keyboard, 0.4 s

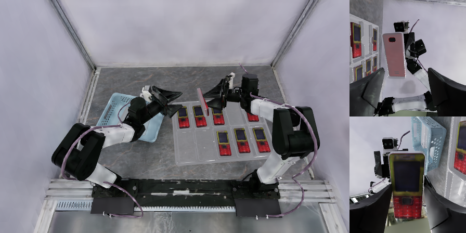R 129 674 476, -94 21 28, 17 97 -14, 55. L -3 642 451, 75 5 66, -1 -100 8, 80. Camera 857, -2 87 50, 100 3 0

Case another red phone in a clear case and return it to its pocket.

R> d20 f25 w30 i7 e7 l12 x16 L> a51 f12 w4 i1 e5 j15
